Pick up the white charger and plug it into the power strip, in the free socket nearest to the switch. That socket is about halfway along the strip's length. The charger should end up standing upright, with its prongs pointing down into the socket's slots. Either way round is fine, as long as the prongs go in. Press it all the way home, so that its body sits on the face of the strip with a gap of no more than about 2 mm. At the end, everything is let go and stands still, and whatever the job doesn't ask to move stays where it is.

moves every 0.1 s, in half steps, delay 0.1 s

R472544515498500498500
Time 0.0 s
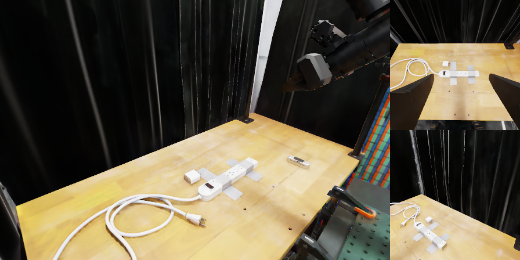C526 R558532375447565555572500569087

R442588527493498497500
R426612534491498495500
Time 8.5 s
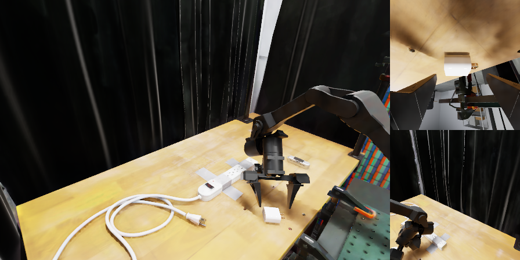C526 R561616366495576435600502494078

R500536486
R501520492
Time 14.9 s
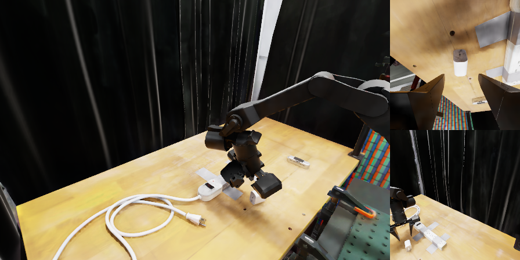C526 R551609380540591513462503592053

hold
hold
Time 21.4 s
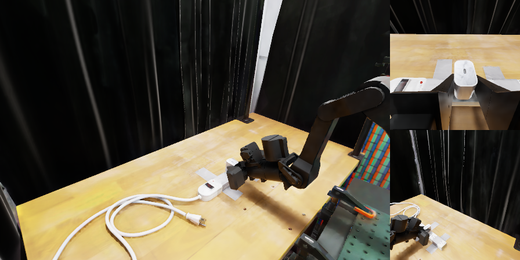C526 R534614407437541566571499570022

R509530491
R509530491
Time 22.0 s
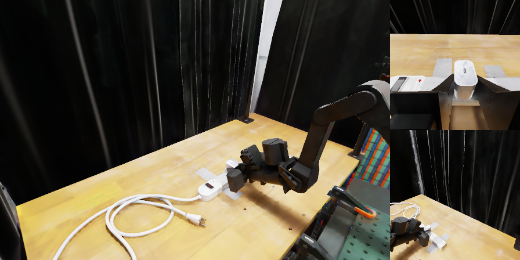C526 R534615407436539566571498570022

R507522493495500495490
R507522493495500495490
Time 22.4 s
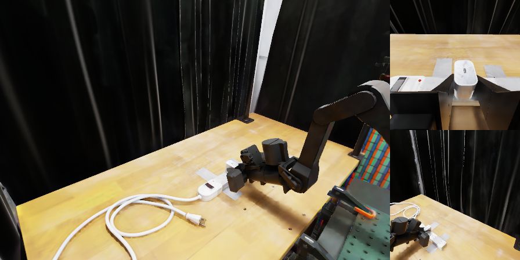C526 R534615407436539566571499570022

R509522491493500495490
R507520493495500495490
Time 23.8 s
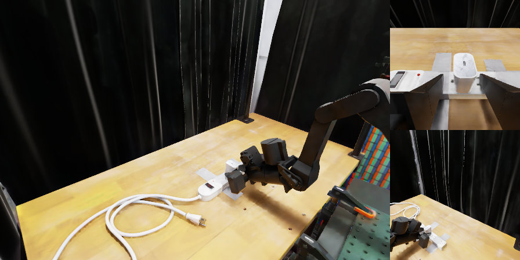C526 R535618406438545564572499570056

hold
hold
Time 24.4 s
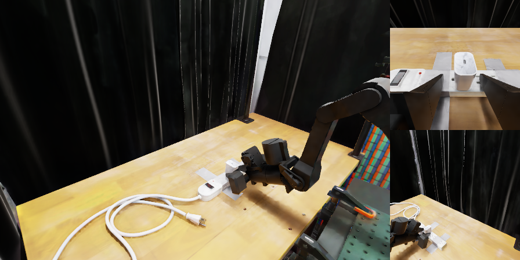C526 R536617406438545564572499570057

R550468445
R546470448
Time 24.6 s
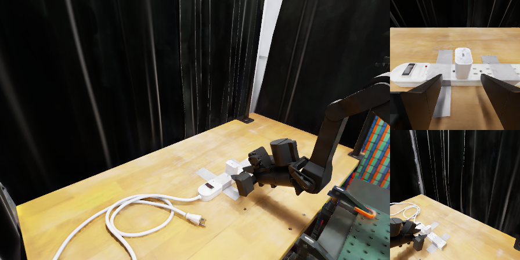C526 R540615401438545564571499570060

R541474455
R523486476
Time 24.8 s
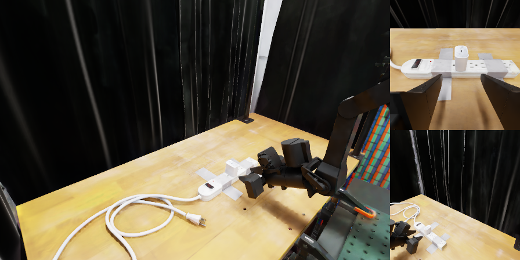C526 R546611395438545564571499570060

R507496493
hold
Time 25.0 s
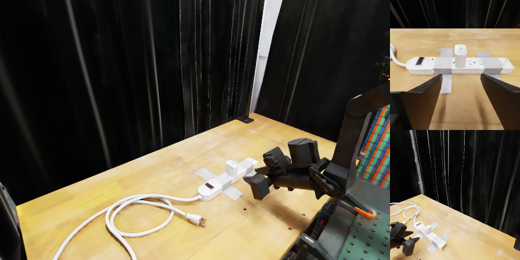C526 R548610393438545564571499570060

hold
hold
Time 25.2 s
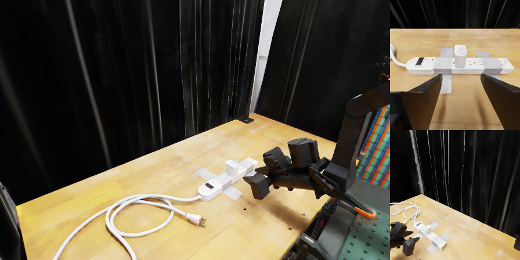C526 R548610393438545564571499570060

hold
hold
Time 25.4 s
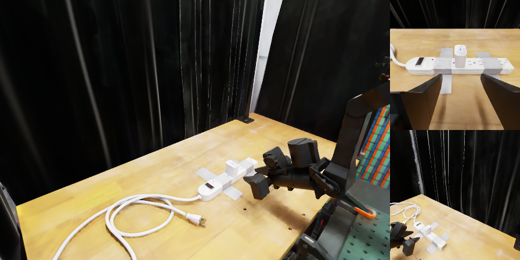C526 R548610393438545564571499570060

hold
hold
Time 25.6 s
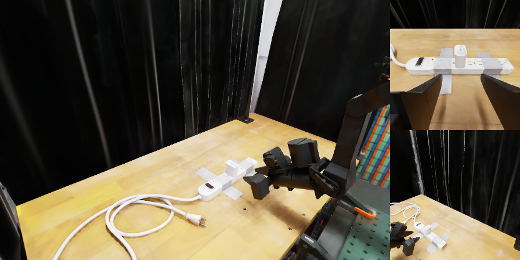C526 R548610393438545564571499570060

hold
hold
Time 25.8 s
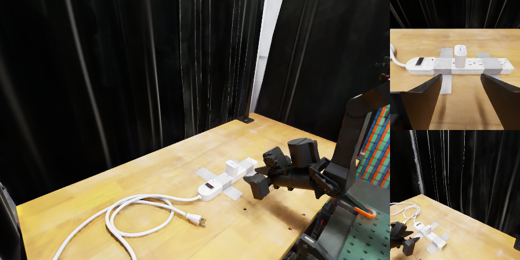C526 R548610393438545564571499570060

hold
hold
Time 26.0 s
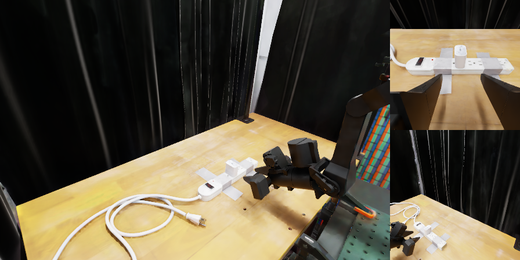C526 R548610393438545564571499570060

hold
hold
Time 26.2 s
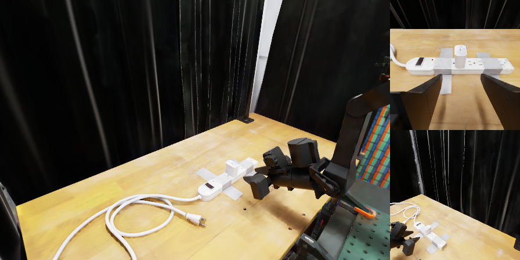C526 R548610393438545564571499570060

done
